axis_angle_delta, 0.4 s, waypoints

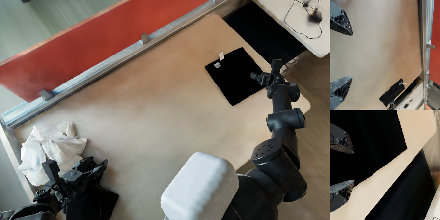R 361 -823 11, 59 -41 -69, -58 -82 -1, 56. L 414 211 241, 29 -77 -57, -66 -59 47, 81. Camera 160 47 1130, 29 -20 -94, -58 -81 0

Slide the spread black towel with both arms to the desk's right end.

right position: -0.4 -0.2 -0.4; rotation: 0.08 0.95 -0.29 0.7; gripper: 5.6
left position: 0.0 0.1 0.1; rotation: 0.72 -0.51 -0.46 0.2; gripper: 8.3
